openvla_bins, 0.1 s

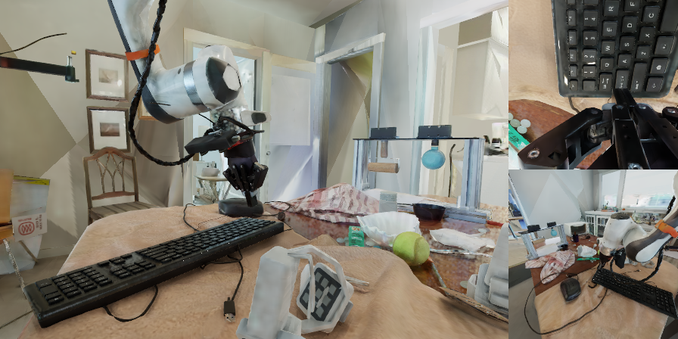R -6 74 662, 24 95 18, -73 5 68, 0. Camera 219, 3 -100 -8

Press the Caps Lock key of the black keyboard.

128 129 129 128 128 128 0
